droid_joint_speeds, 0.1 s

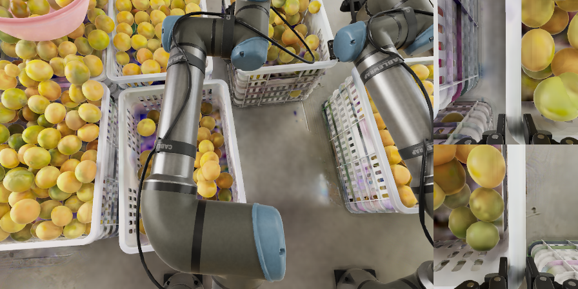R joints -74 -126 -52 -88 90 10, 769 -231 271, 9 1 -100, 9 -100 0, 21. L joints -96 -124 -55 -87 92 -12, 737 102 282, 11 0 -99, 10 -100 1, 21. Camera 256 190 958, 29 -1 -96, -2 -100 1

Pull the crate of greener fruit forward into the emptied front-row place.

[0.00, -0.03, 0.05, 0.00, 0.00, 0.00, 0.76, -0.01, 0.15, -0.26, 0.17, 0.00, -0.02, 0.76]
